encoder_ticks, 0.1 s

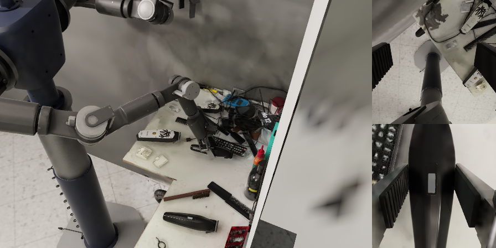R joints -19 107 23 -36 39 75 51, 649 12 56, 41 1 -91, 0 -100 -1, 41. L joints -5 104 55 80 84 -147 -157, 459 387 404, -1 -1 -100, 67 -74 0, 75. Camera 732 -804 1057, -16 67 -72, 97 23 0
1837,3265,2307,1638,2489,2904,2628,41,1991,3235,2670,2955,3007,377,258,75

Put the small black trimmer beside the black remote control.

1836,3263,2306,1637,2488,2904,2628,31,1991,3235,2670,2955,3007,377,258,75
